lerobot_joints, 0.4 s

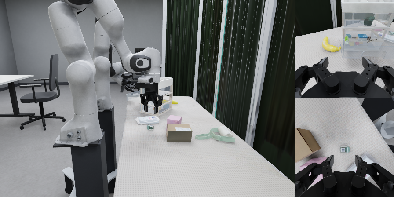R joints 5 -14 13 -164 -3 147 103, 330 -163 114, -2 -9 -100, -79 62 -3, 54. L joints 19 6 46 -165 -73 107 125, 266 381 104, 72 -56 -41, -62 -79 0, 85. Camera 241 -1128 440, 7 96 -26, 100 -7 0
{"right_j1.pos": 5.1, "right_j2.pos": -14.4, "right_j3.pos": 12.6, "right_j4.pos": -164.3, "right_j5.pos": -2.5, "right_j6.pos": 147.1, "right_j7.pos": 102.7, "right_grip.pos": 63, "left_j1.pos": 19.4, "left_j2.pos": 6.2, "left_j3.pos": 46.4, "left_j4.pos": -164.8, "left_j5.pos": -72.9, "left_j6.pos": 106.7, "left_j7.pos": 125.2, "left_grip.pos": 99}

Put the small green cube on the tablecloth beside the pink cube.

{"done": true}
